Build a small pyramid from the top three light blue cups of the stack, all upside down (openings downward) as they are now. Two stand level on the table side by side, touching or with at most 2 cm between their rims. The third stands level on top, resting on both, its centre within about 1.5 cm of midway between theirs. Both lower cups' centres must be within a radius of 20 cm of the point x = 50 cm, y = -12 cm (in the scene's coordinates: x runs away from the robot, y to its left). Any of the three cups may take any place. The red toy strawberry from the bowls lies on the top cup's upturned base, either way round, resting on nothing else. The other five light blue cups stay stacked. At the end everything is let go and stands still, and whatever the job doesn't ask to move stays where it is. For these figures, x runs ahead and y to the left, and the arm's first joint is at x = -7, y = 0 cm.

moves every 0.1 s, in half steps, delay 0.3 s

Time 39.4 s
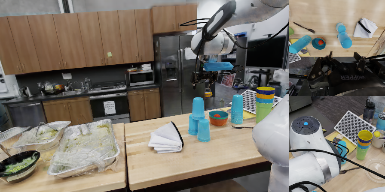C514 R578555464491597523401494487087e593468332

R576530563482594501500
R576530560482594501500
R576536557482594501500
R578540556482594501500
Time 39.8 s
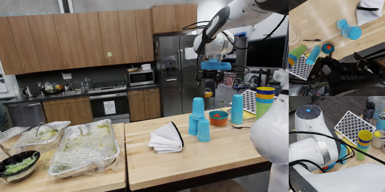C514 R589558472497598517406491532087e591470343

R575554556483594502500
R571564554483594502500
R564590552484592504500
R558610549484588504500
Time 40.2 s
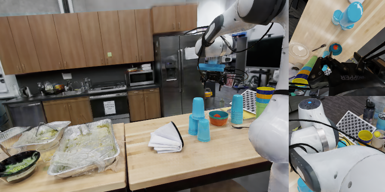C514 R600564479500600509430494571087e590473356

R544620541489562503500
R533622532493538501500
R519596526497522500500
R512570519500514500500
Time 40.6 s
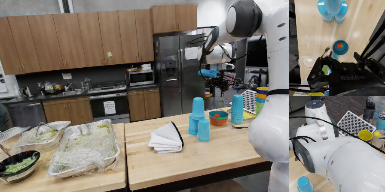C514 R609577485501600501466499594087e589479369

R505534514503510500500
R504508510506508500500
R504496507506508500500
R503492506504508502500
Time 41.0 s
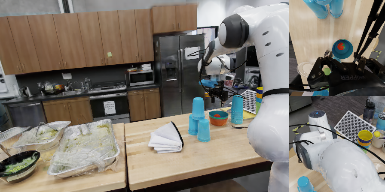C514 R612593488500600497475503597087e589485379

R503494503503508500500
R503494503503508500500
R504496502503506500500
R503496500
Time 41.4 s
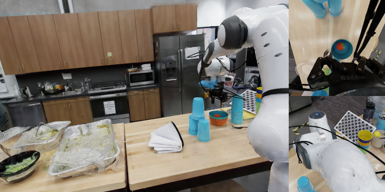C514 R612594489500600498476502597087e589486380

hold
R500498497
R499498496
R499500496
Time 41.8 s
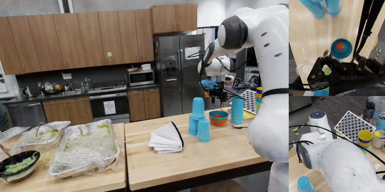C514 R613594489501600499479501598087e589486379

R499500496
R499502496
R499502496
R497512494500500500477
R496524496500500500477
R496546496500498500481
R494566497500498500491
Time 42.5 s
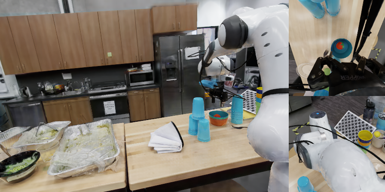C514 R613593489500600499479501598086e589486379

R496578501
R497582506
R500574508
R501564510
